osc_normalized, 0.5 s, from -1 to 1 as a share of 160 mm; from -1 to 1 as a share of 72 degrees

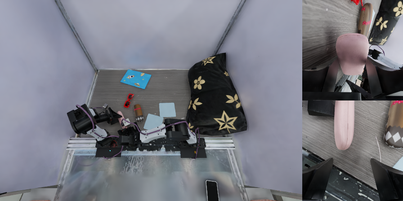R 83 160 44, 72 40 -57, 49 -87 0, 89. L 185 251 47, 44 -79 -43, 19 -38 90, 62. Camera -179 -15 954, 50 1 -87, 0 -100 -1

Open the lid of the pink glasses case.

[-0.001, 0.000, 0.007, 0.000, 0.000, 0.003, -0.99, -0.002, 0.002, -0.006, 0.167, 0.153, 0.042, -0.08]
